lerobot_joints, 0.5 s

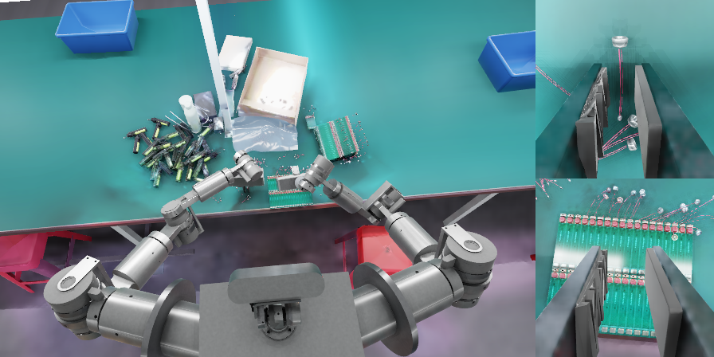R joints 149 -82 -132 -89 14 112 47, 513 -120 172, 55 5 -83, 9 -100 0, 19. L joints 26 99 -16 -31 -56 84 -53, 548 86 20, 0 -1 -100, -7 -100 1, 13. Camera -105 10 1381, 46 -2 -89, -8 -100 -2
{"right_j1.pos": 148.6, "right_j2.pos": -82.4, "right_j3.pos": -132.4, "right_j4.pos": -88.6, "right_j5.pos": 14.2, "right_j6.pos": 112.2, "right_j7.pos": 46.6, "right_grip.pos": 20, "left_j1.pos": 25.7, "left_j2.pos": 98.7, "left_j3.pos": -16.5, "left_j4.pos": -31.4, "left_j5.pos": -55.6, "left_j6.pos": 84.4, "left_j7.pos": -53.1, "left_grip.pos": 13}

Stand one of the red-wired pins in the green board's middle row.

{"right_j1.pos": 148.0, "right_j2.pos": -82.8, "right_j3.pos": -131.6, "right_j4.pos": -88.6, "right_j5.pos": 13.4, "right_j6.pos": 112.2, "right_j7.pos": 45.9, "right_grip.pos": 20, "left_j1.pos": 25.5, "left_j2.pos": 98.3, "left_j3.pos": -14.1, "left_j4.pos": -31.7, "left_j5.pos": -57.7, "left_j6.pos": 83.6, "left_j7.pos": -53.4, "left_grip.pos": 12}
